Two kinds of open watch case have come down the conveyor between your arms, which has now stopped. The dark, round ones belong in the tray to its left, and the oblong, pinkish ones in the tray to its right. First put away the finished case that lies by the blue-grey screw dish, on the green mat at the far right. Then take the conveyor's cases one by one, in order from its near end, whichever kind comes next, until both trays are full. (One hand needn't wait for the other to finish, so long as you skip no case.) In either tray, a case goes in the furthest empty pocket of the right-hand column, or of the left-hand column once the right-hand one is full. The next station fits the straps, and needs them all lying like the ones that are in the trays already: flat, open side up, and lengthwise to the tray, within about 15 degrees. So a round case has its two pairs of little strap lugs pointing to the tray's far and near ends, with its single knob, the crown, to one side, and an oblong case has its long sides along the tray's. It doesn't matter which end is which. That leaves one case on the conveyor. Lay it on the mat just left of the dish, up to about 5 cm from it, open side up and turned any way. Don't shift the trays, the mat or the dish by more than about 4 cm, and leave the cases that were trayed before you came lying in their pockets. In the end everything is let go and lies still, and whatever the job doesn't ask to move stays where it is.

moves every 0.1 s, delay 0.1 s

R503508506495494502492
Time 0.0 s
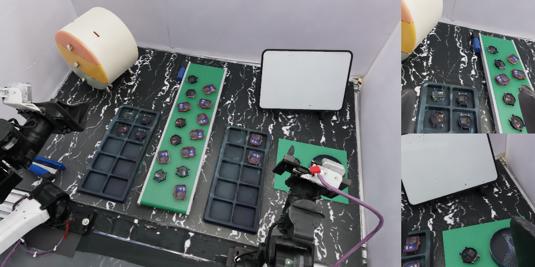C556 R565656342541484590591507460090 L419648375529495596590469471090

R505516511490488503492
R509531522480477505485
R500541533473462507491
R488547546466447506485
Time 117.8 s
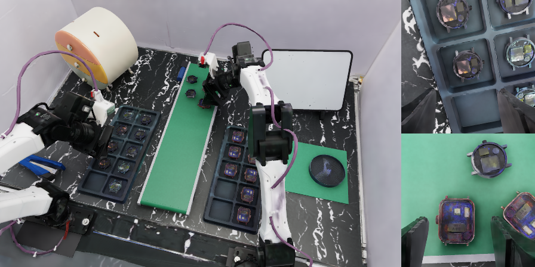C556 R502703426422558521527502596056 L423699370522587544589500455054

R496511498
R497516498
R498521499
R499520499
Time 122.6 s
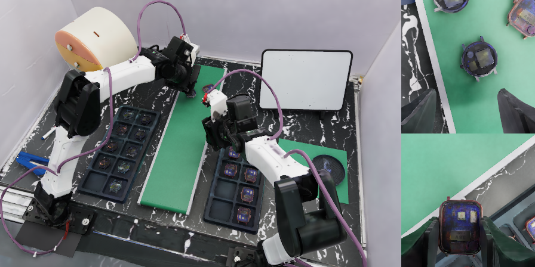C556 R507697381451564559577501564036 L486701434527578557591499458054

R533488443507567505490 L511511510499497503500
R537499442504565505490 L504506503499498502500
R539519452501557502490 L498504498499498502500
R540533460499550499490 L498502499
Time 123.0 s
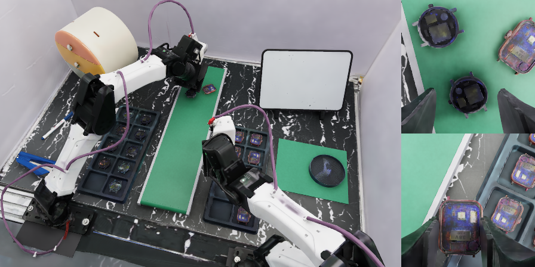C556 R509692357487558580599503514036 L492705440526577558591499459054

R536542477500538496490 L498501499
R529543490502527496490 L498502499
R521535500504517496490 L499501499
R513524504505511498490
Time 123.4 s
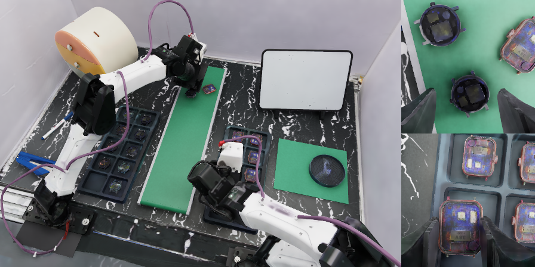C556 R517706347513563577599498484036 L492705440525578558592500460054

R504507509507508500490
R501497511508506501490
R501494511507506500490
R503494509506505499490
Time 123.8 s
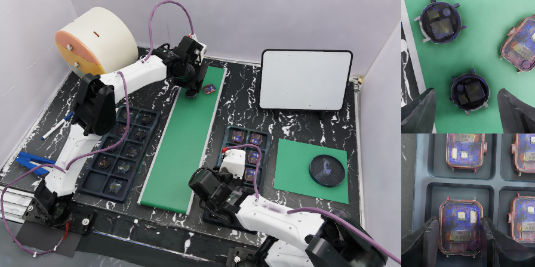C556 R519711346516563576598498480036 L492705440524578558592501461054

R504495507505505498490
R504495507505505498490
R504496506504504498490
R503496505504503498490
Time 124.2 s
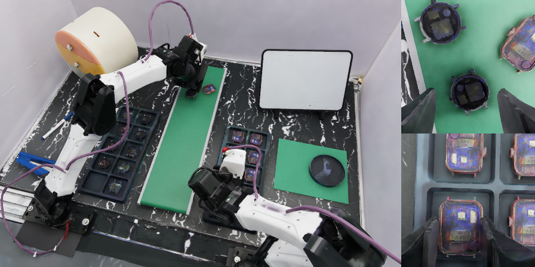C556 R519711347518561577598499478036 L492705440524578558592500461054

R501496504503502499490
R500496502
R499498501
R498498500
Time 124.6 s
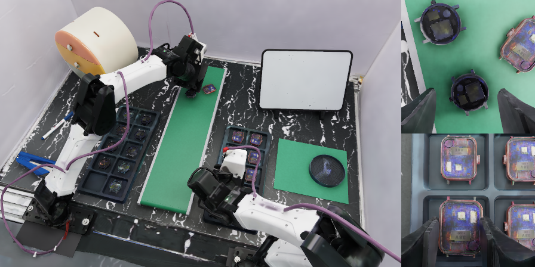C556 R520711348521558578597498475036 L492705440524578558592500461054

R498499500
R498499500
R498499500
hold
hold
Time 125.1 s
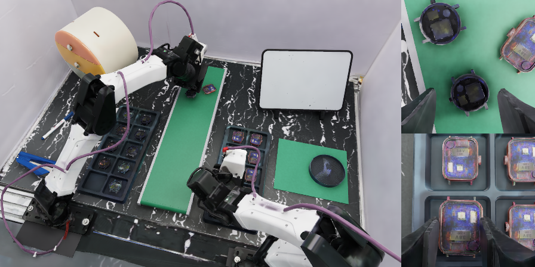C556 R519710349521558579597498475036 L492705440524578558592500461054

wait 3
R499506498499499500490 L500501497
R497511497499498500490 L501502495
R497510497 L501506495
R498509498 L501510495
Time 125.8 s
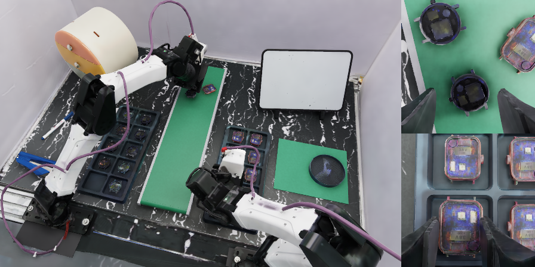C556 R519710348521558579597498476036 L492705440524578558592500461054

R501507498 L500514496
R502506498 L500514497
R503507497 L501511499
R503507497 L501507499
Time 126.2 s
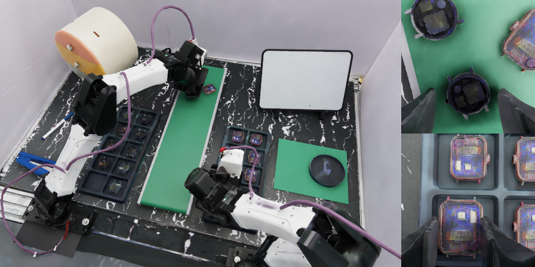C556 R518711349520558579597498477036 L491710438523579557592501461054

R503512497 L502501500
R501514499
R500514500
R498511501
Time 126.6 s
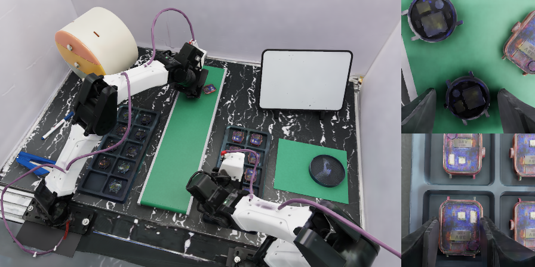C556 R519714348520559578597497477036 L492711439524578557592501461054

R497505502 L500500498
R497502502 L500500498
L499500497
L498500497
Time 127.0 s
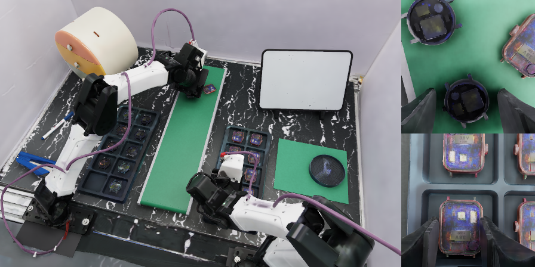C556 R519716348520558579597498477036 L492711439525578558592500461054

L498500496
R501502499 L498500496
R501502499 L498500497
L498500497
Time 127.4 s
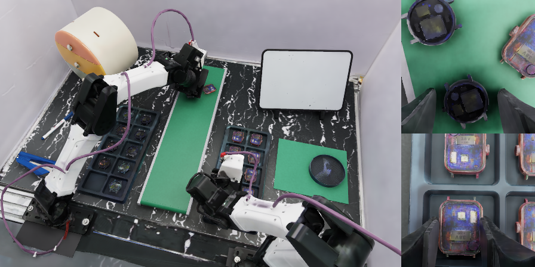C556 R519716348520558579597498477036 L492711439525577559592500461054

L498500497
L498500497
L498500497
L498500497
L498500497
L498500497
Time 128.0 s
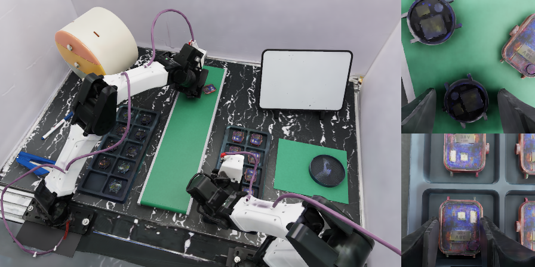C556 R519716348520558579597498477036 L492711439525577559592500461054

L499500498
hold
hold
hold
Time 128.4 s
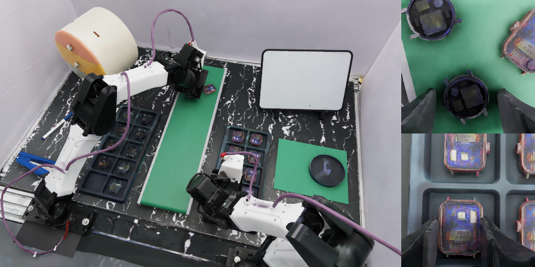C556 R518716348519559579597498477036 L492711438524578558592500461054

hold
R500499500500500500514 L500500501500501500469
R500499500500500500509 L500500500500501500469
R500499500500500500507 L500500501500501500477
L499500502501500500487
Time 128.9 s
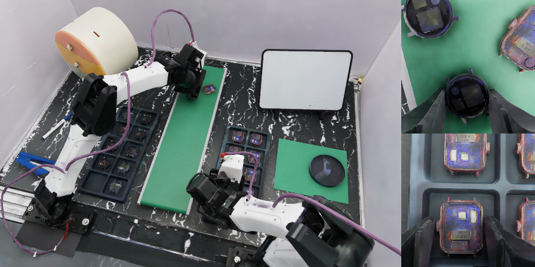C556 R518716348519559579597498477045 L492711438524578558592500461036

L499499502501500500487
L499500502500500500487
L499500502
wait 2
R497480502502500502500
R494460505503500503500
R493444514503498504500 L502479502502501499490
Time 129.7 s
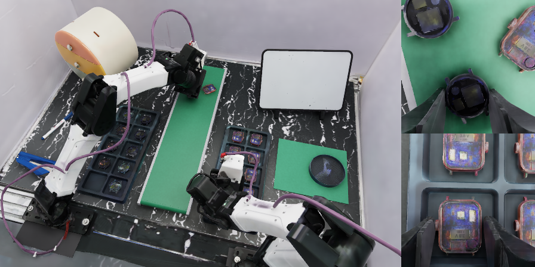C556 R519715348519559579597498477044 L492711438524578558592500461036

R494437523503496503500 L503459503504501497490
R498450535499491498505 L497450496504501497490
R501463545496488495505 L493443492505501495490
R495476560495482494509 L483444480505501494490
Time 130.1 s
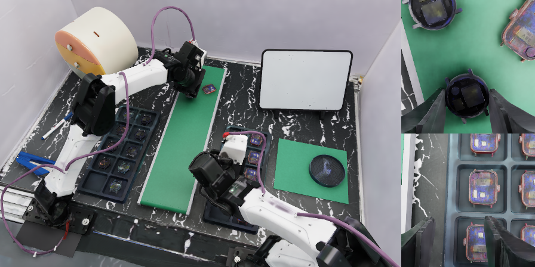C556 R517697356515555582598506479046 L490708436523580556591502459036

R487483573497478496506 L474451469504502494490
R479488585499474498509 L465466458503503495490
R475488593501471499506 L464476456504504495490
R473485600503470501509 L461483452504505494490
